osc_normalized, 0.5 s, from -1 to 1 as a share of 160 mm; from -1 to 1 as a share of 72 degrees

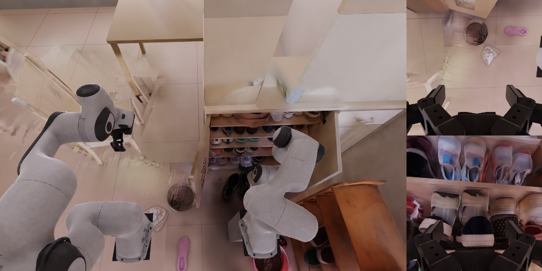R 432 -362 -319, 79 10 -60, -13 99 0, 85. L 326 303 295, -2 0 -100, -100 2 2, 85. Camera -99 -42 1089, 48 -1 -87, -3 -100 -1

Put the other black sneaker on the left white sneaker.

done
